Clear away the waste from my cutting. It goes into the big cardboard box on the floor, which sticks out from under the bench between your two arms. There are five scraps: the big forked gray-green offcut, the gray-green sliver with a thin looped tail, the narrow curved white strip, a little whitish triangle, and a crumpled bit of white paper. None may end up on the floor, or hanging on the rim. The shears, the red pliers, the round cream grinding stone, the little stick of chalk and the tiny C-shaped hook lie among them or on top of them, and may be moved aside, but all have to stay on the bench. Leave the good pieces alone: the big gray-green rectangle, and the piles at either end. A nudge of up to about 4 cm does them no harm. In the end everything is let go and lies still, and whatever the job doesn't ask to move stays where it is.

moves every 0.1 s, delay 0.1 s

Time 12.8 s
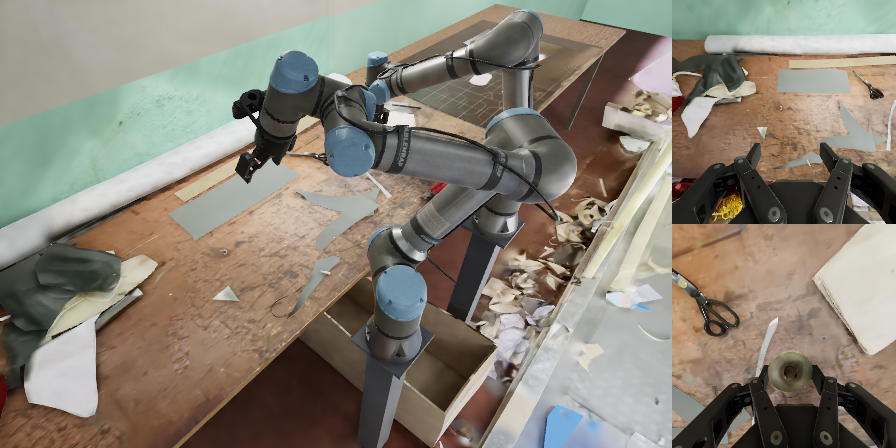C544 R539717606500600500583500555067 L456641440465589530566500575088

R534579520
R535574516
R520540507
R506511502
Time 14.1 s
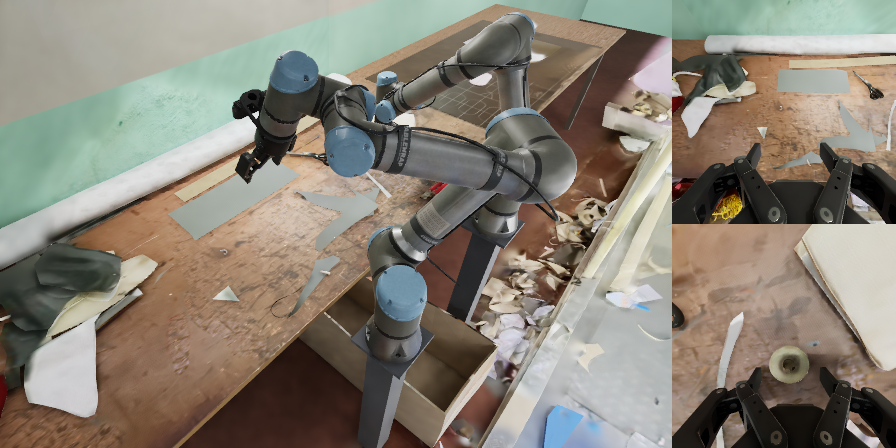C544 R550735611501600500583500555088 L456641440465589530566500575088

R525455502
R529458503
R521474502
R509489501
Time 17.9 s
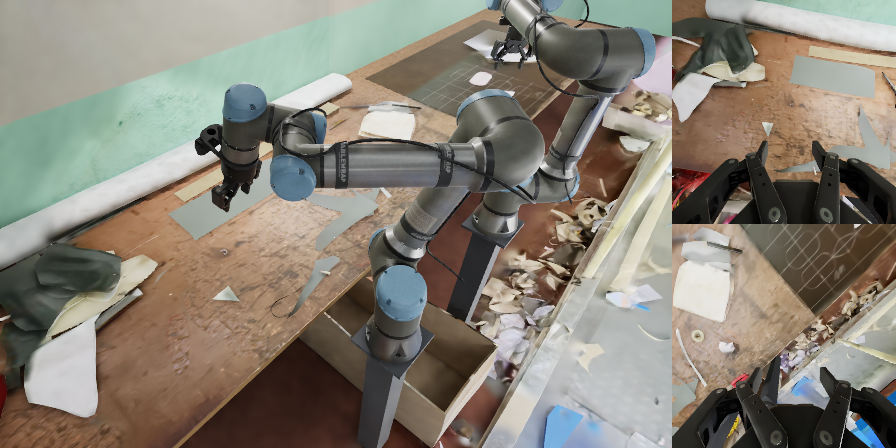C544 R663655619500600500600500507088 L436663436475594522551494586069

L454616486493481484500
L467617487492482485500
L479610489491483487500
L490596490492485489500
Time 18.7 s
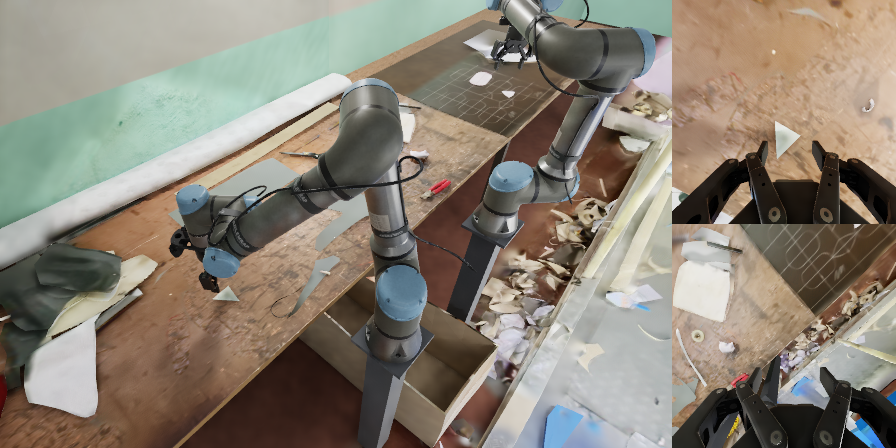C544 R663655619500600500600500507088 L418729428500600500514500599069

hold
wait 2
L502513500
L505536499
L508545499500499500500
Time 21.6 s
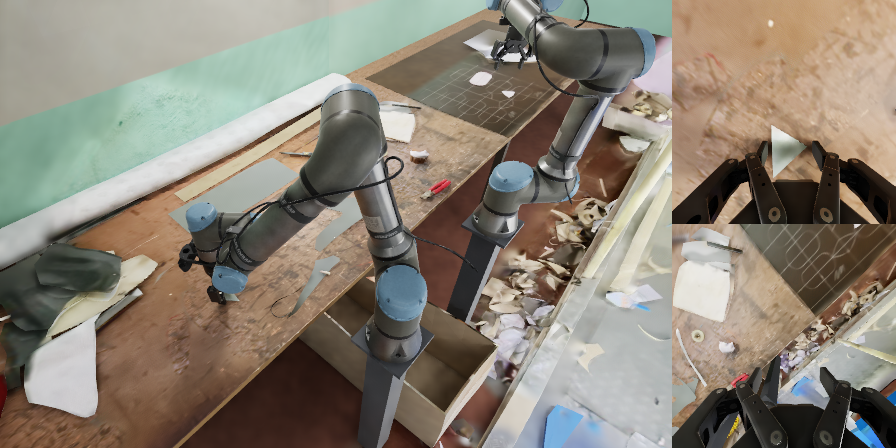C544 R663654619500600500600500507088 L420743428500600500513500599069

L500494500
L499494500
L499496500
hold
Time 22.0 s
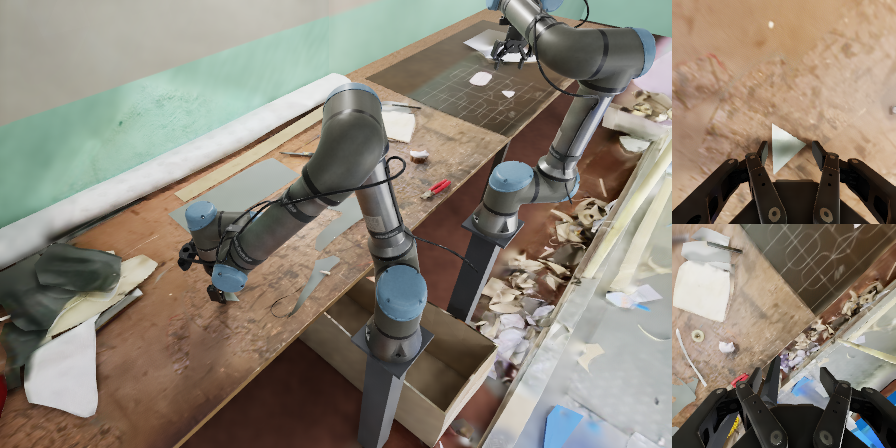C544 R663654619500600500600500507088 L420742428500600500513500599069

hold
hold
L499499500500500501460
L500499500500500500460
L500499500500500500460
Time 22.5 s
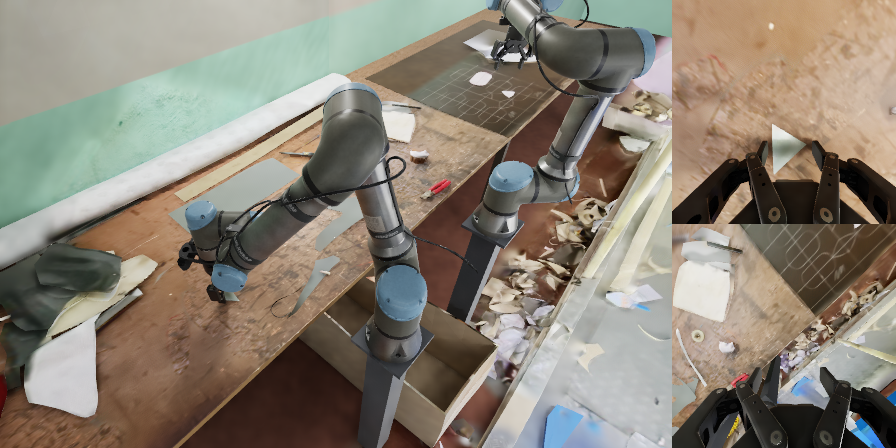C544 R663654619500600500600500507088 L420741428500600500513500599061

L500500500500500500460
L499500500500500501460
L499500500500500500460
L501500500500500500460
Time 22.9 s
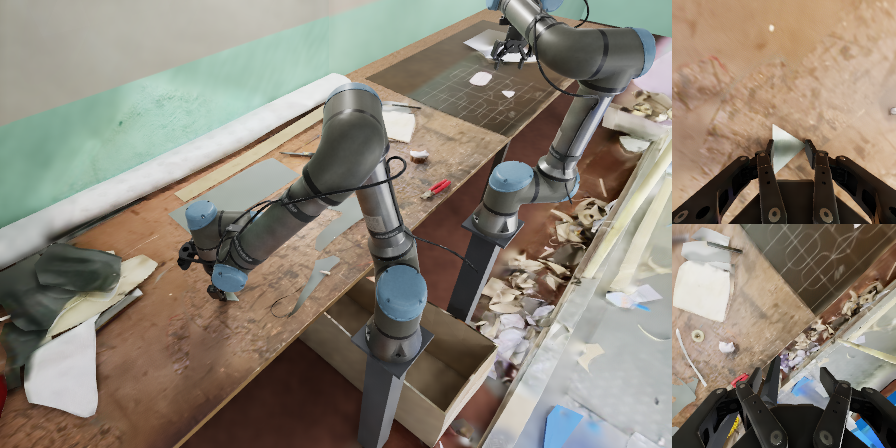C544 R663654619500600500600500507088 L420741428499600500513500599050

hold
hold
hold
hold
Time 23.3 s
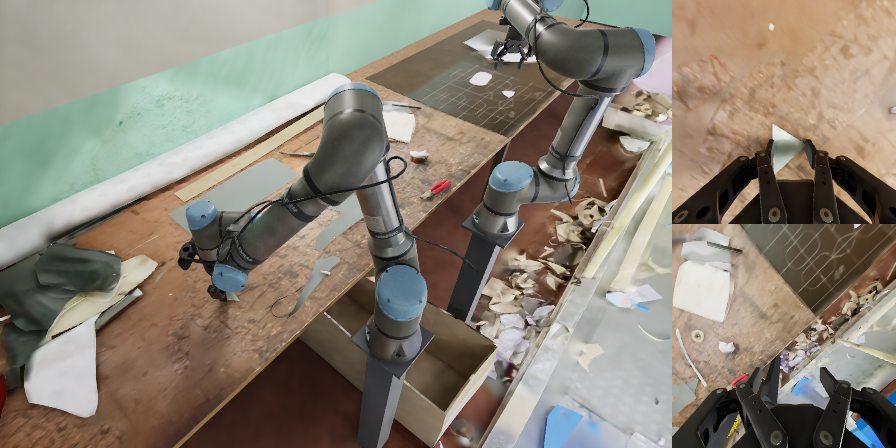C544 R663654619500600500600500507088 L420741428499600500513500599050

L501486500
L502472501
L510458503
L518454505
L528454507
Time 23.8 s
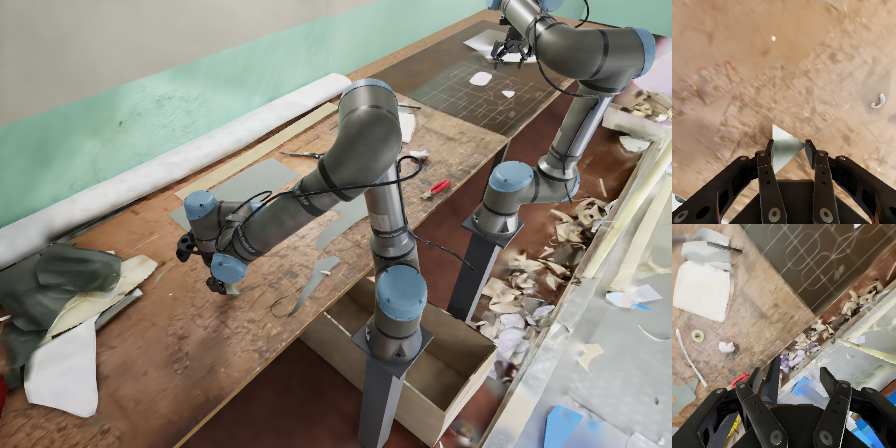C544 R663654619500600500600500507088 L422731428499600500513500599050

L533457508
L536459509
L535458509
L522474506
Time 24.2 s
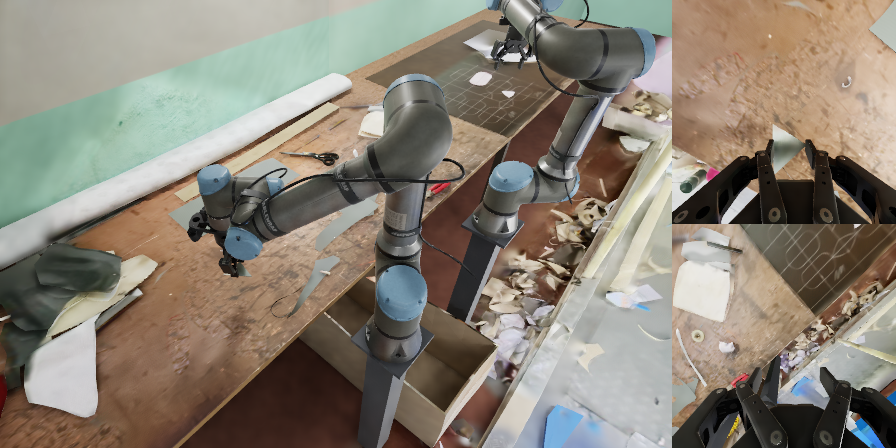C544 R663654619500600500600500507088 L433714431499600500513500599050

L510489503
hold
hold
L504501504
L513501514500502500490
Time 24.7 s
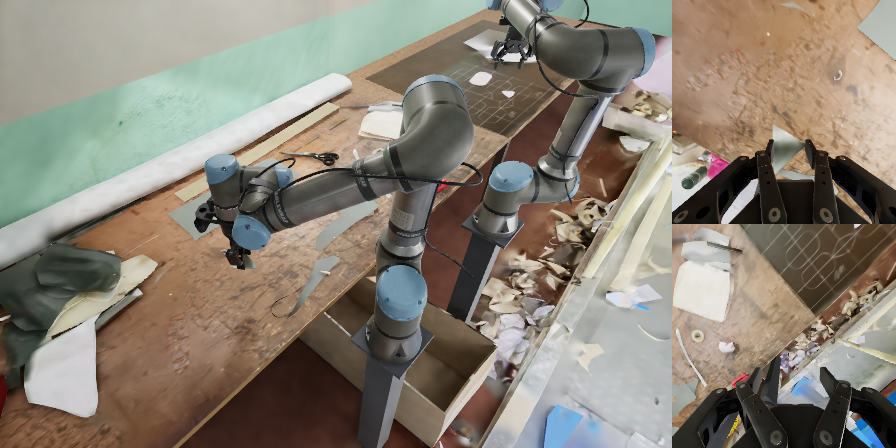C544 R663654619500600500600500507088 L437710432499600500513500599050

L526500529500504500490
L541500542500507500490
L556500551500508500490
L571501555500510500490
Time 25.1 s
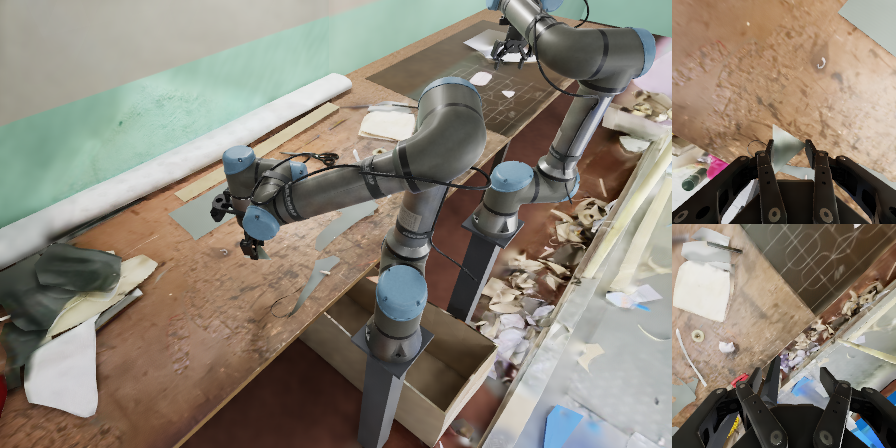C544 R663654619500600500600500507088 L448710443499600500519500598050

L584502555500512500490
L596504550500513499490
L605506541500514499490
L611508530500514500490
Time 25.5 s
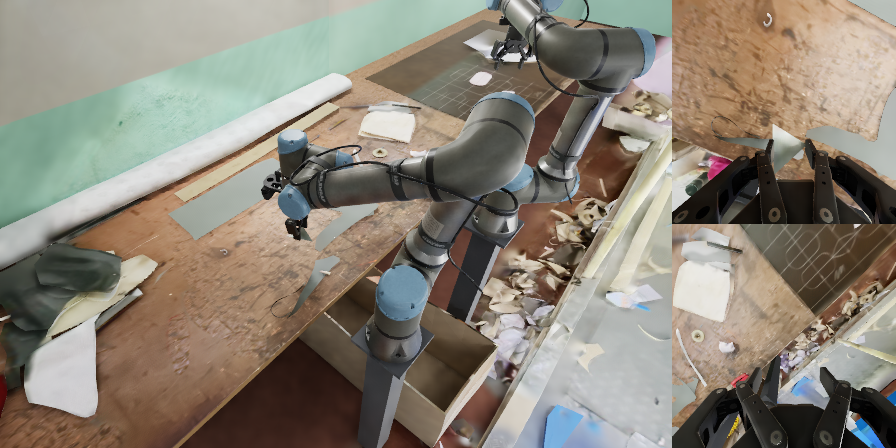C544 R663654619500600500600500507088 L480711462500600500533500594050

L613509517500515500490
L612511504500515500490
L607513490500515500490
L600514479500514500490
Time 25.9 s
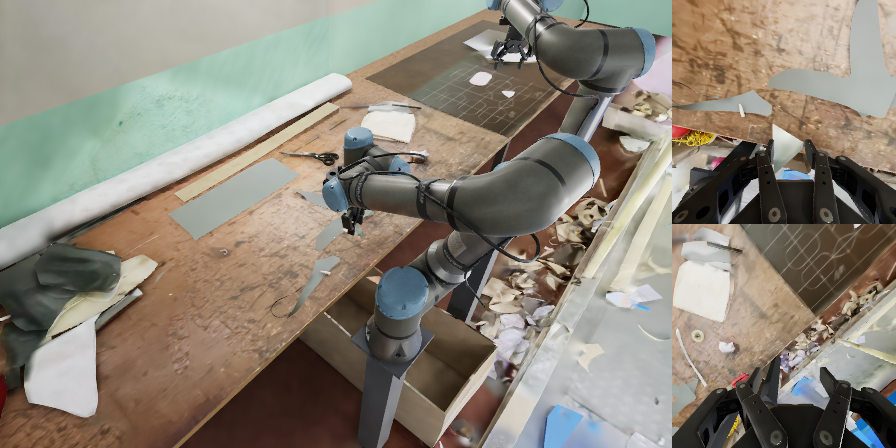C544 R663654619500600500600500507088 L521714467500600500551500586050

L589515471500513500490
L577515466500512500490
L564515463500512500490
L552513464500510500490
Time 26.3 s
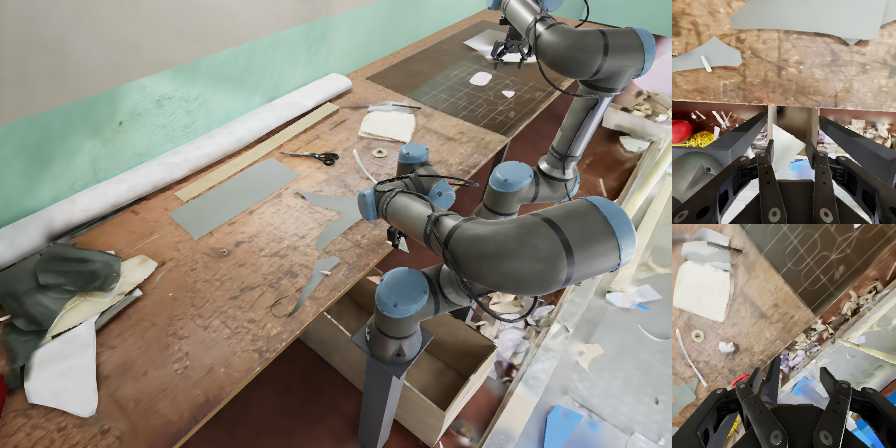C544 R663654619500600500600500507088 L552720456500600500564500577050

L540511468500508499490
L528509475500506500490
L516506484500504500490
L507503492
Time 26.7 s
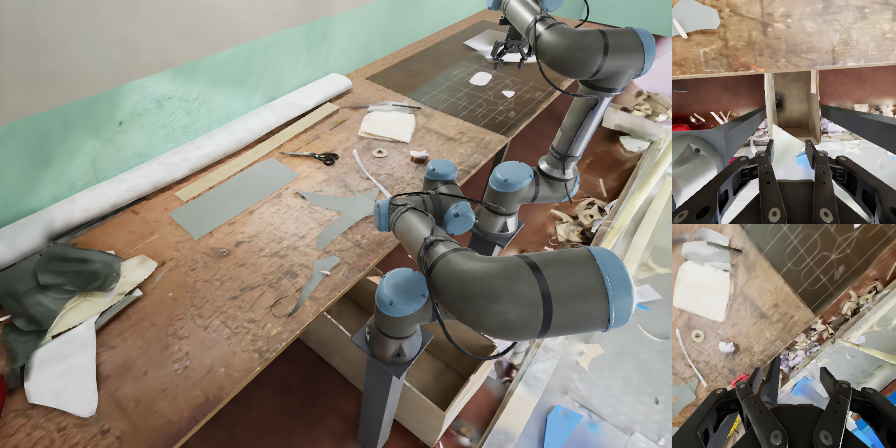C544 R663654619500600500600500507088 L566723445500600500572500570050

L501500498
hold
hold
hold
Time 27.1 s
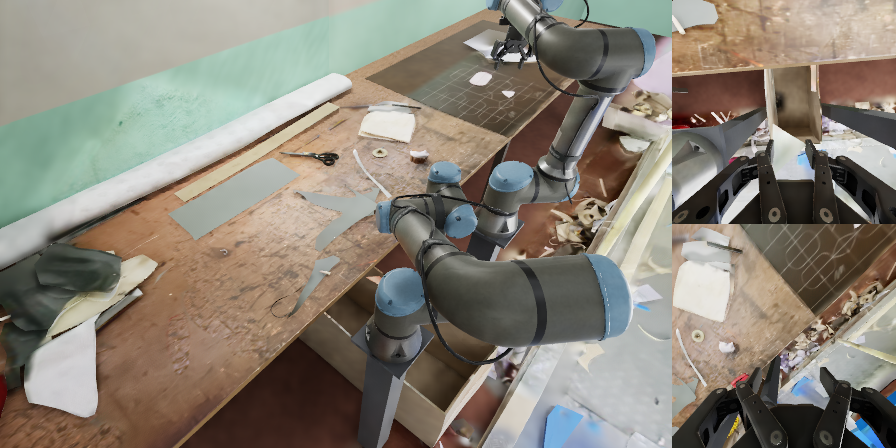C544 R663654619500600500600500507088 L567724444500600500572500569050

hold
L501501501
L501503504
L503505508
L504508511499501500490
L506511515
L508514518499501501490
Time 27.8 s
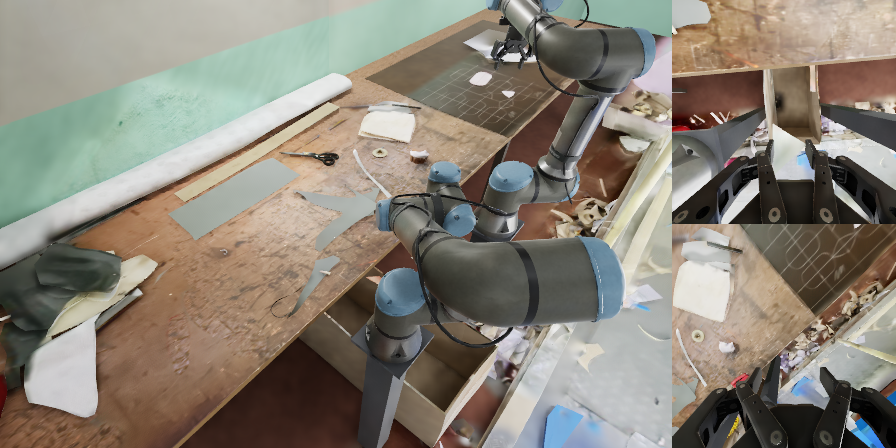C544 R663654619500600500600500507088 L568726447500600500573500569050

L510518521499501501490
L512523522499502502490
L514529522
L518534521499502502490
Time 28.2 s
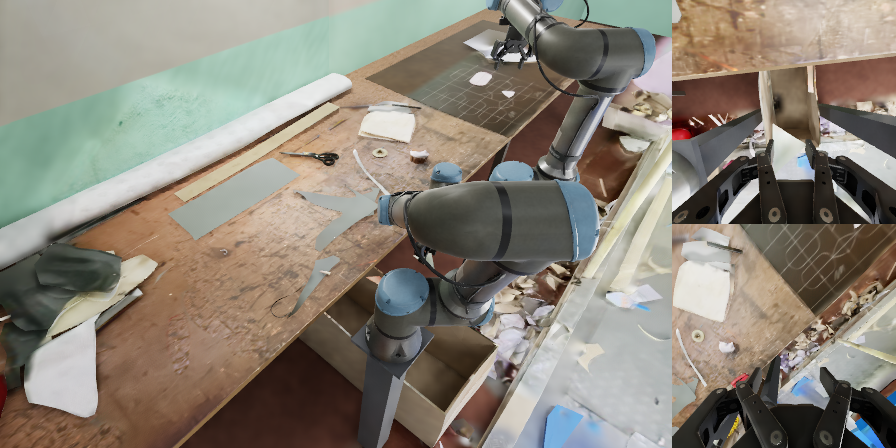C544 R663654619500600500600500507088 L573735455498600498574503567050

L520540520499502502490
L523545517499503502490
L524550513499503502490
L526555508499503502490
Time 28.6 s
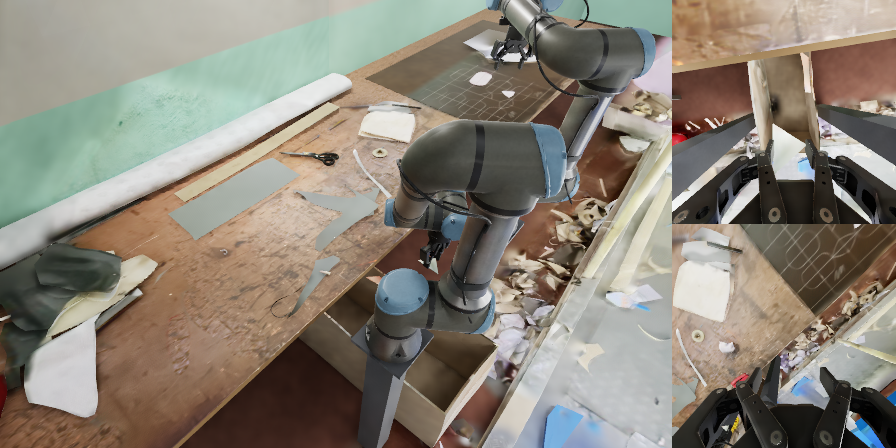C544 R663654619500600500600500507088 L581750461496600497576505565050

L526559502499502502490
L526562495500502502490
L525565489500503503490
L523566482500503503490
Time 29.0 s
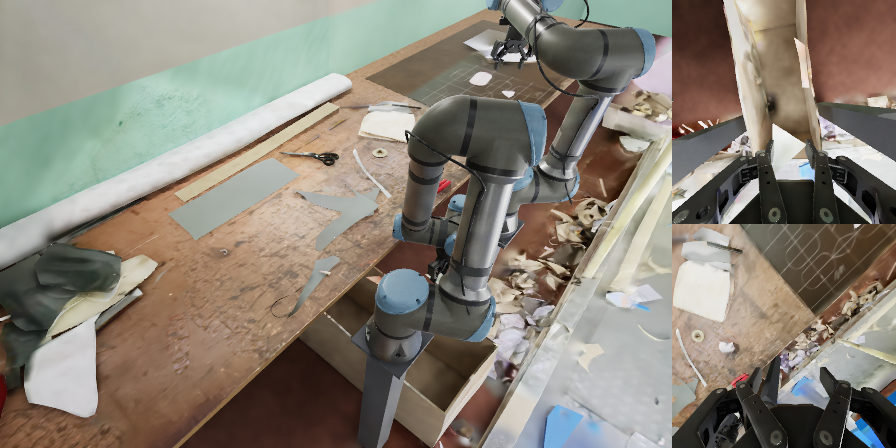C544 R663654619500600500600500507088 L589770461493600497578507563050

L519566476499503503490
L515565470499502502490
L512563466500502502490
L508559462500502502490
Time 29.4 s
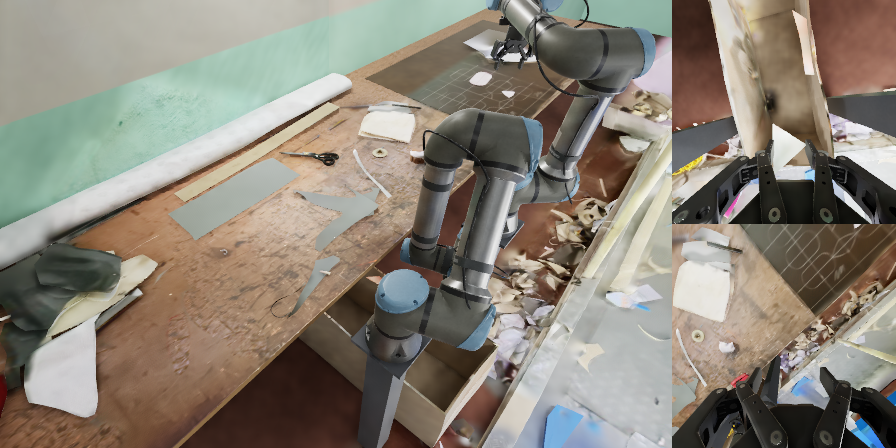C544 R663654619500600500600500507088 L596797450490599496580510560050

L504554460501503502490
L500549459500503502490
L497544460
L494539462500501502490
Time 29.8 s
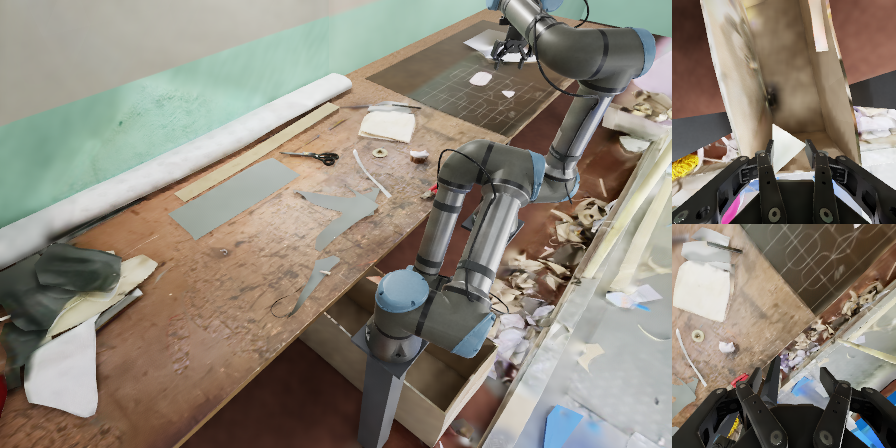C544 R663654619500600500600500507088 L597815436487599497581512557050

L492533465
L492527470501502502490
L493521476
L494515482
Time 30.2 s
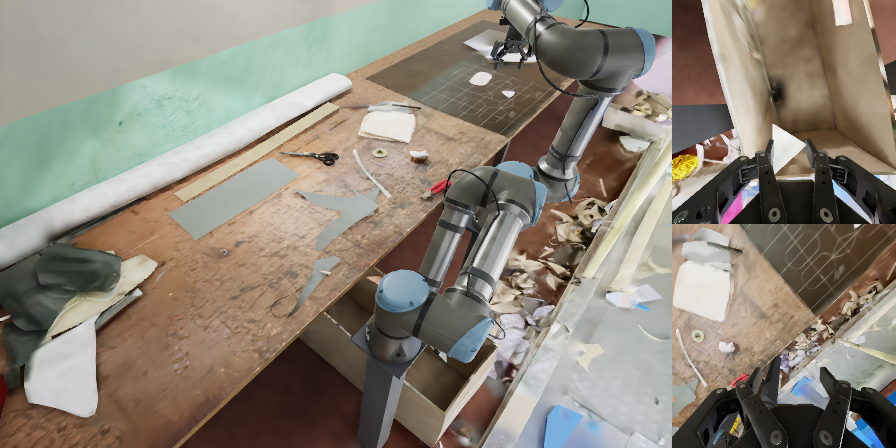C544 R663654619500600500600500507088 L594826424485599498582513556050

L496509489
L499504495
hold
hold
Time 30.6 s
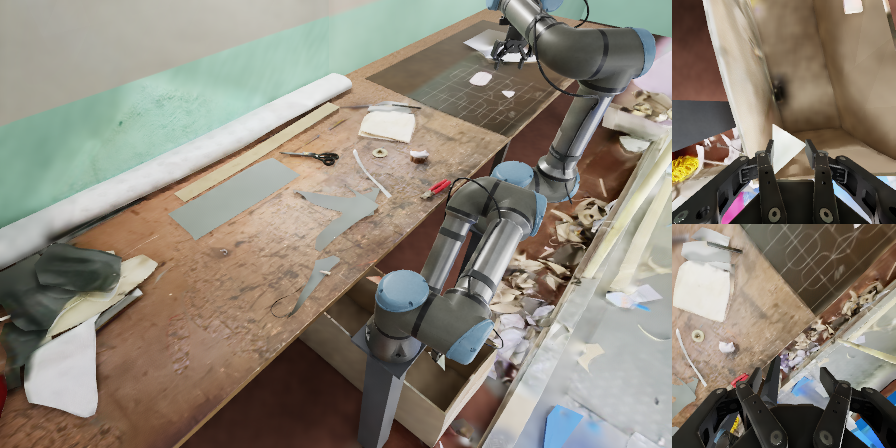C544 R663654619500600500600500507088 L593828421485599498582513556050

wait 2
L501504501
L503514504
L506530508499500500490
L508546512498500500490
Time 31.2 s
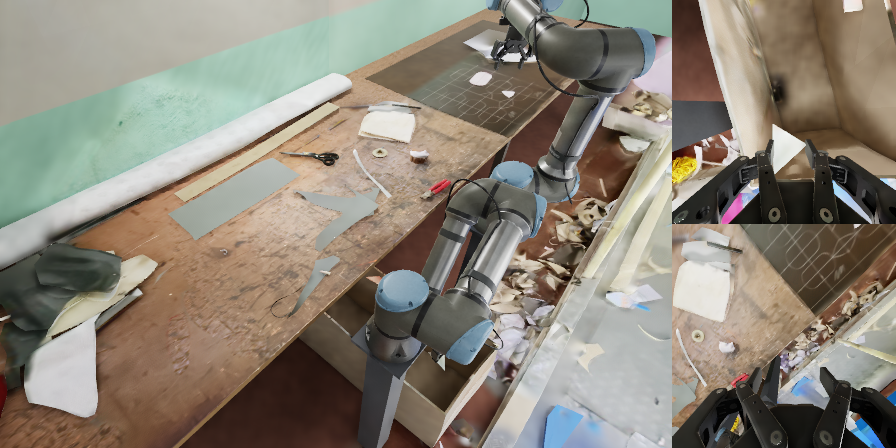C544 R663654619500600500600500507088 L594831422485599498582513556050

L510561515497500500490
L510572517497500500490
L511580517497500500490
L510587516497500500490
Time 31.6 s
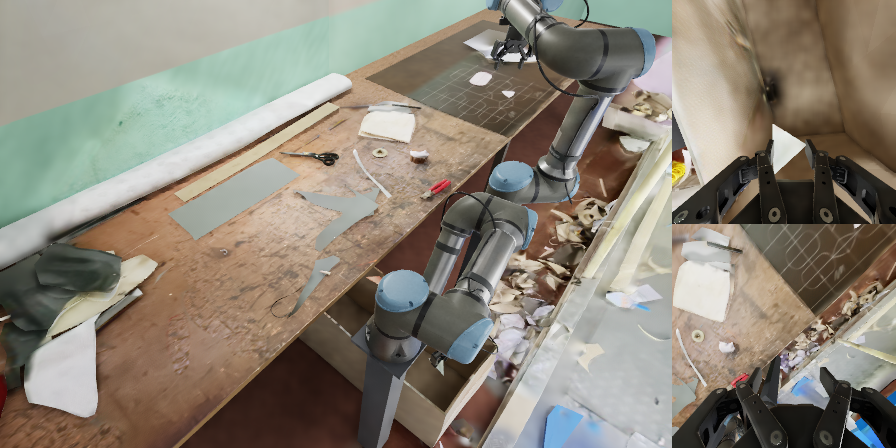C544 R663654619500600500600500507088 L598854428486599495582515555050

L509590515496500499490
L506591512496500499490
L504589510496499499490
L502586505496499500490
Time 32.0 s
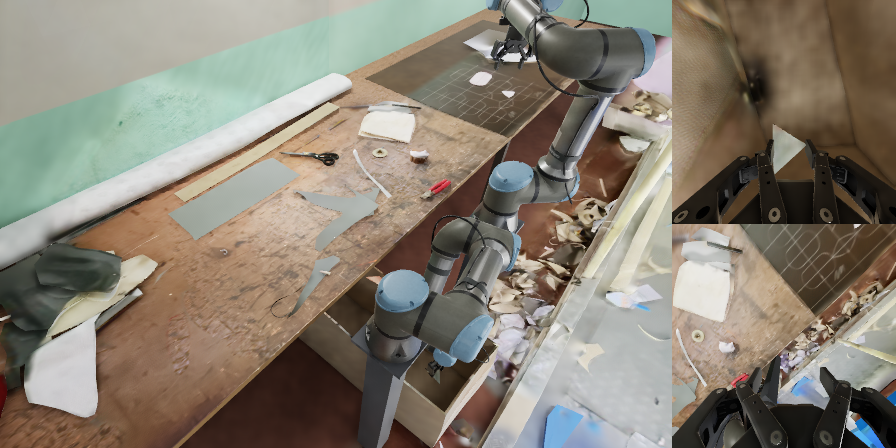C544 R663654619500600500600500507088 L601891434487599491582516555050

L500580503496500500490
L499572500497500499490
L498563498497500499490
L497553496
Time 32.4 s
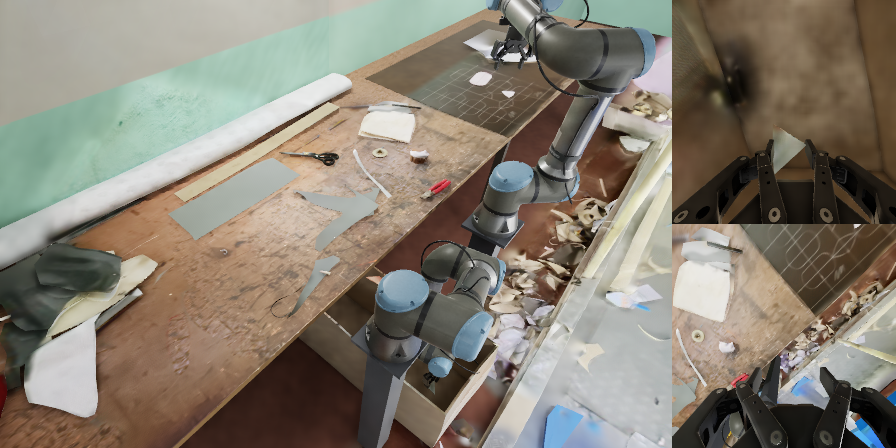C544 R663654619500600500600500507088 L602916435487598487582518554050

L497543496498500500490
L497531496
L498519497
L498508498
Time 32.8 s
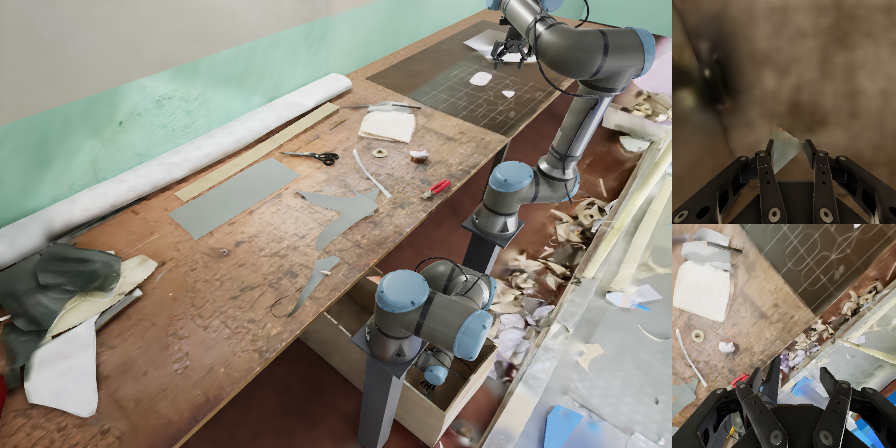C544 R663654619500600500600500507088 L601931434488598485582519554050

L499502499
hold
hold
hold
L499500499498500500514
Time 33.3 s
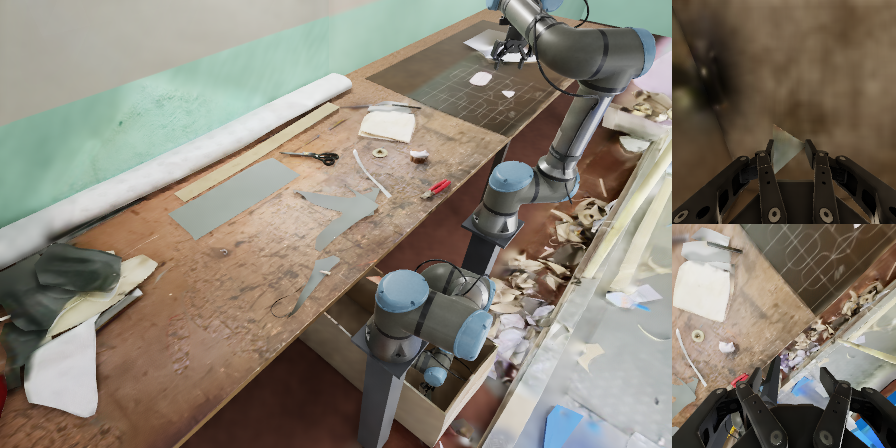C544 R663654619500600500600500507088 L601932433488598485582519554050

L498499499498500500514
L498481501499499499514
L498463503501499499510
L498444503
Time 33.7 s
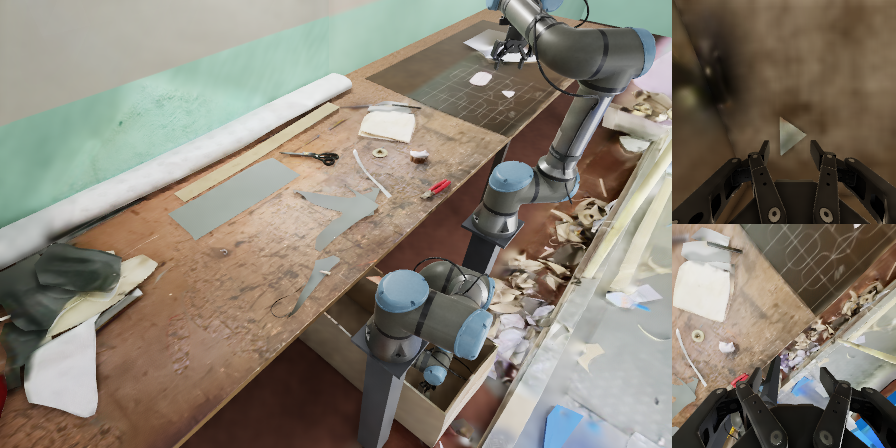C544 R663654619500600500600500507088 L600926433489598483582519555064

L497439504502500500500
L498459503
L499483503
hold
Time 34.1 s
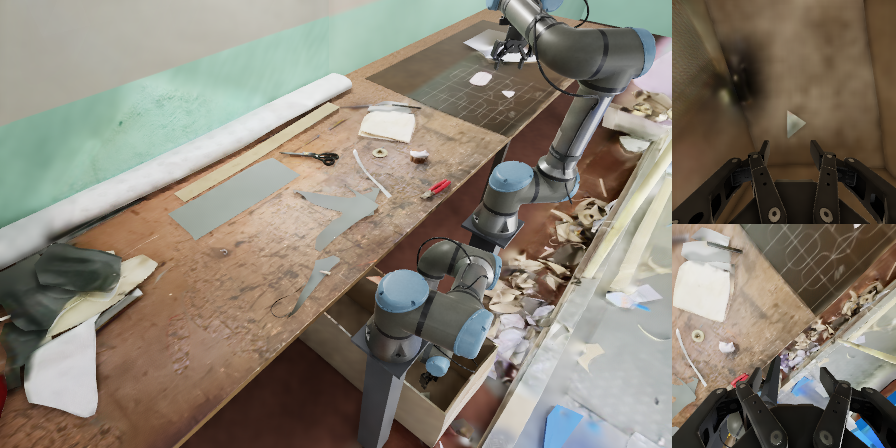C544 R663654619500600500600500507088 L599911433489598485582518555064

hold
L499477501501501500465
L498453502502501499465
L498435503502500499466
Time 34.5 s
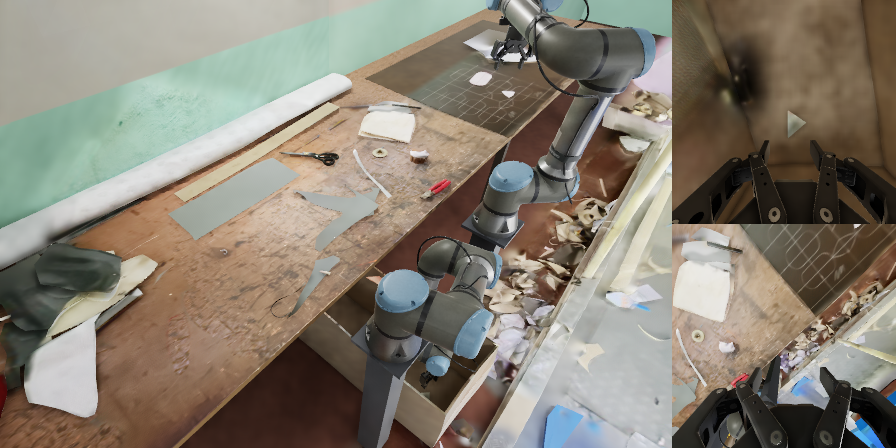C544 R663654619500600500600500507088 L599903433489598486582518554048

L498436504502500499482
L499436504
L499436504502500500500
L500436504502500499500
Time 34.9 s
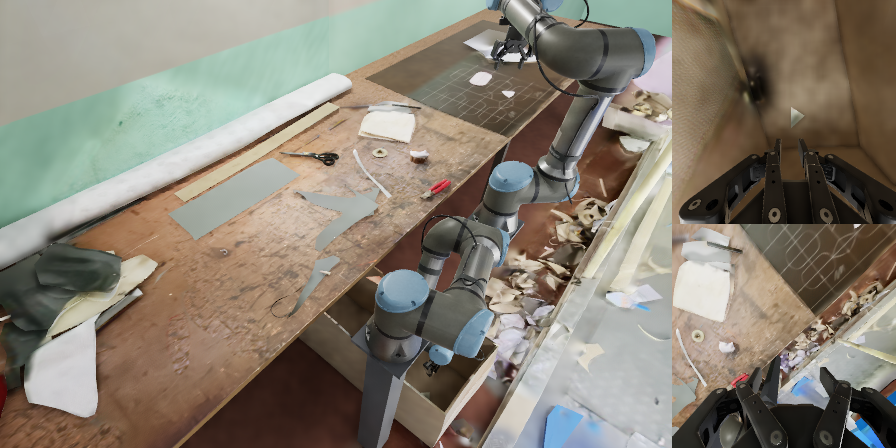C544 R663654619500600500600500507088 L598883434489599487582516555029

L500436504503500498500
L500436503503500497500
L501436504503500497500
L501435504503500497500
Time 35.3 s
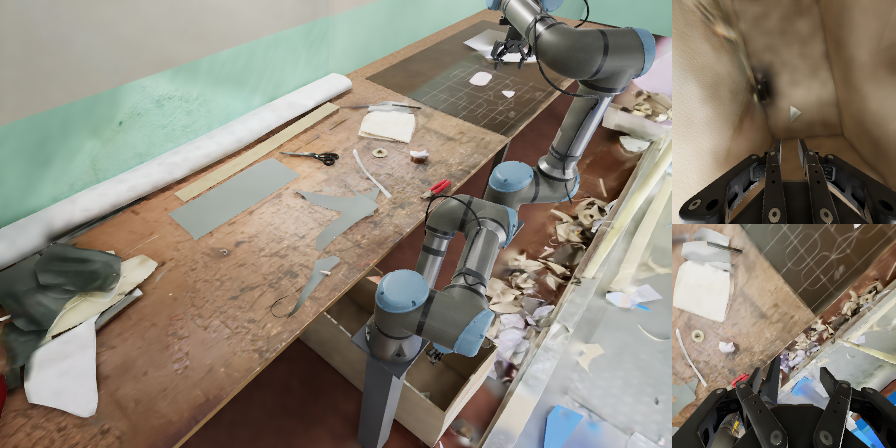C544 R663654619500600500600500507088 L598856435492599491582512555029

L502435505503500497500
L502435504504499497500
L503436504504500497500
L501436505503500497500
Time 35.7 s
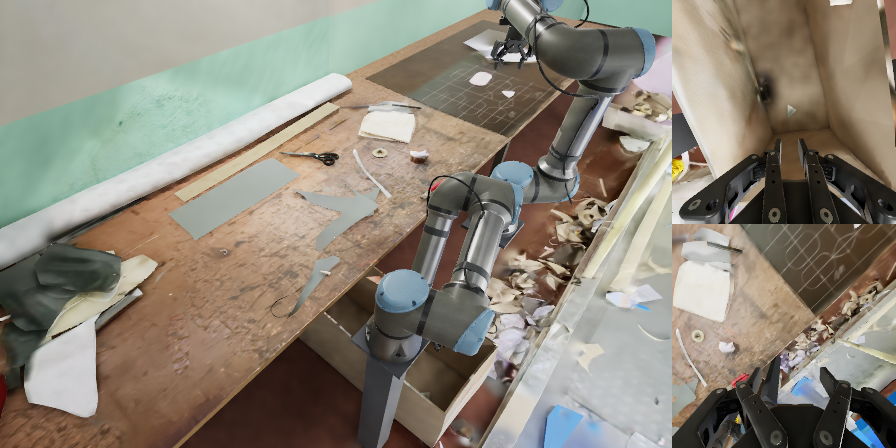C544 R663654619500600500600500507088 L598835436495600494583507556029

L501436506503500497500
L499436506503500498500
L498436506503500498500
L496436507502502498500
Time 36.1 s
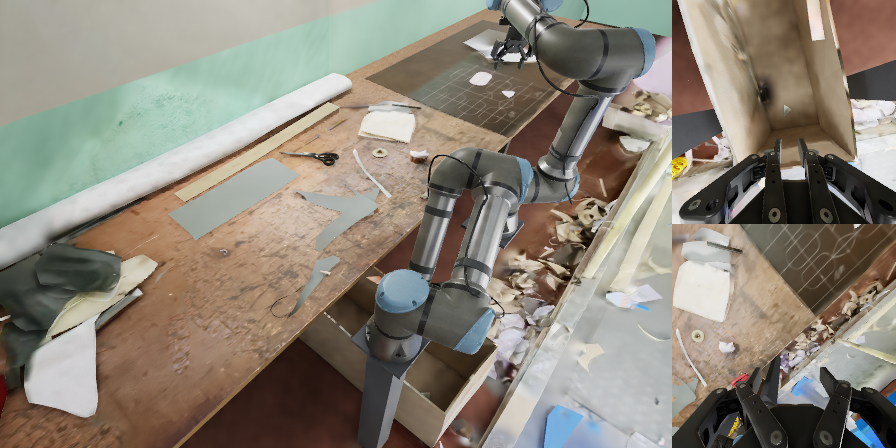C544 R663654619500600500600500507088 L598812438499600498583502556029

L495436507502503498500
L493436508501505499500
L491436509501505500500
L489437511500506500500
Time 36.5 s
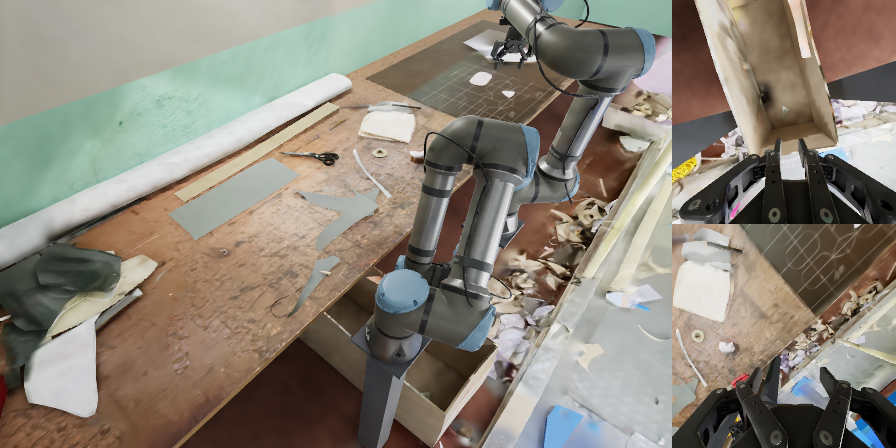C544 R663654619500600500600500507088 L596788440500600500585500552029

L488438511500506500500
L487438513500507500500
L486439514501506500500
L486439517501506500500
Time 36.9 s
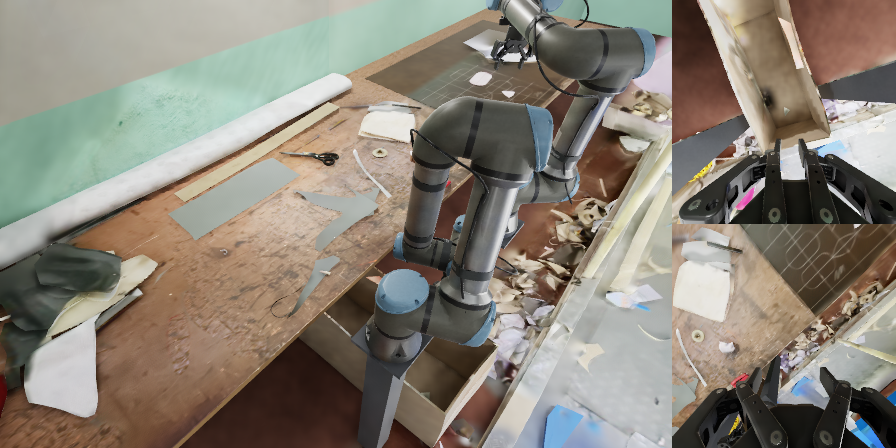C544 R663654619500600500600500507088 L591766444500600499589500545029

L486440520501506500500
L487440523500507500500
L486441524500506500500
L487441526500506500500
